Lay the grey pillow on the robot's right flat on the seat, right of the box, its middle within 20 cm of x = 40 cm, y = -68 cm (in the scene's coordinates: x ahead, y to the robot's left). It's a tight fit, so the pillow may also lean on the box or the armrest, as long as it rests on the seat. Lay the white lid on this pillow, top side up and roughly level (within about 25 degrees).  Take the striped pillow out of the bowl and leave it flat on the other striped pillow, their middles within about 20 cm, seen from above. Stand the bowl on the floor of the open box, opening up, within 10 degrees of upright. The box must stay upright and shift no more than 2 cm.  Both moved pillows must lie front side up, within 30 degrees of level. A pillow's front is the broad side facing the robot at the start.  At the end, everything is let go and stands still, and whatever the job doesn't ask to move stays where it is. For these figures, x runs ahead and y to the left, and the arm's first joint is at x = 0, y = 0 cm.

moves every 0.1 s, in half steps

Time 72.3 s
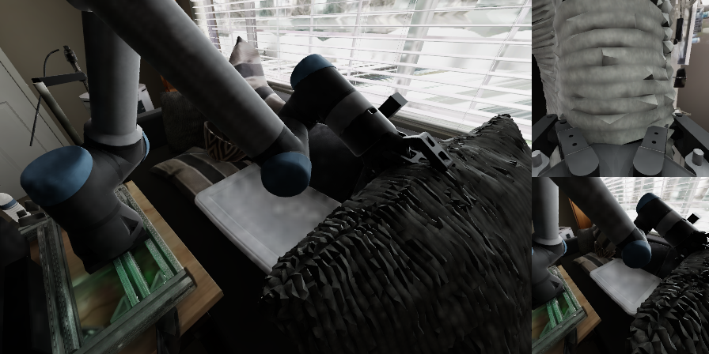C538 R559564310556548433531412463008

R500546504483480483491
R500546504483482483492
R500548504483484483493
R502550504483486483493
R502552504485486483494
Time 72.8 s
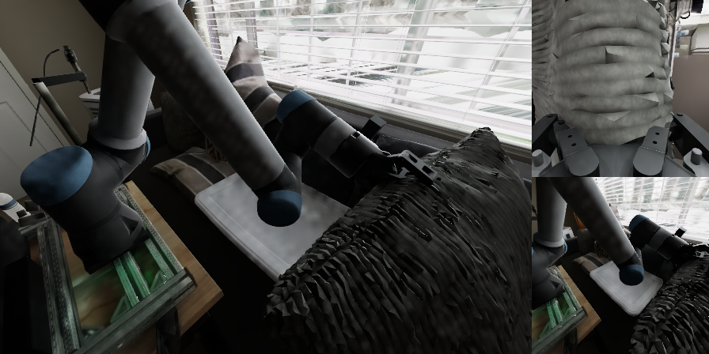C538 R559571310566537434526407474005

R502550504485486483494
R502550504487488485495
R502550504489488487495
R502550504489490489495
R504550506489490489496
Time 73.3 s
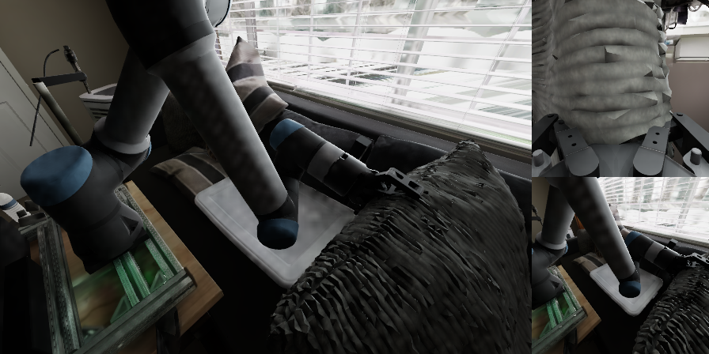C538 R558578310572527436520404482004

R504550506491490489496
R504550506491492489496
R504550506491492489496
R506540506493492490496
R501538510494494492496
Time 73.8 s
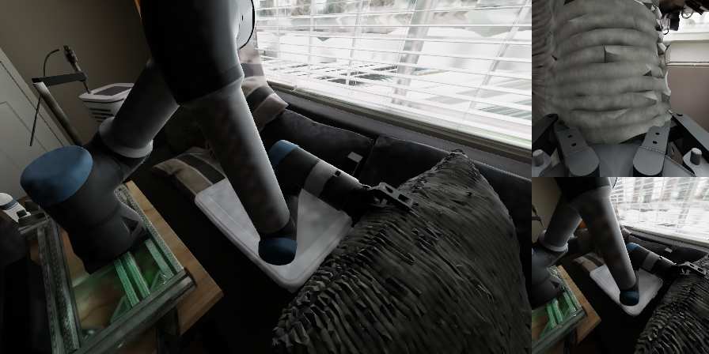C538 R558585310575520437516402487004

R497538514496494494496
R493540518498496496496
R491544521
R489542523
R488542525
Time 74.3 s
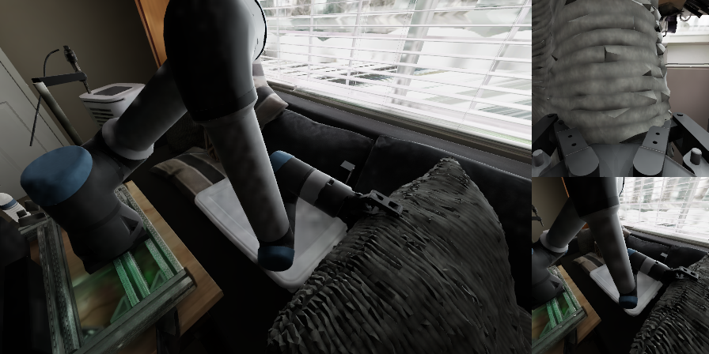C538 R557590312576518438514402489005

R484540529
R482538531
R478538533
R478538533
R474538534502498502496
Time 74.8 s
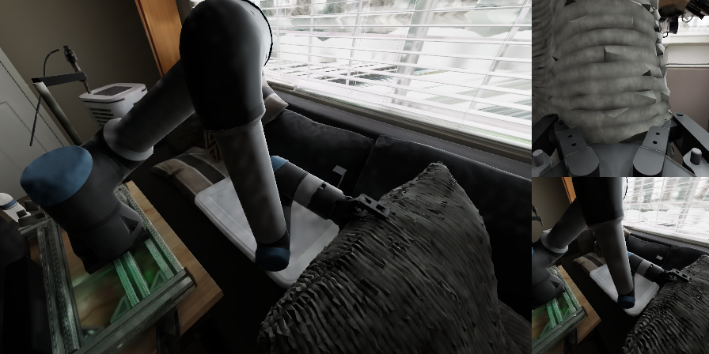C538 R554595315576517438514402489005

R474536534
R472538534
R470540534504500506495
R468542534504500506495
R468544534504500508495
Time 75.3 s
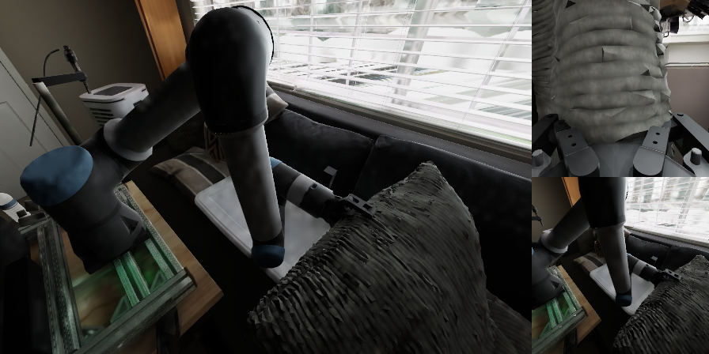C538 R550599319576518438513402488005

R476538528502498506495
R474540526502498508495
R474540526502500508495
R470542528505500510495
R468544528505500510495
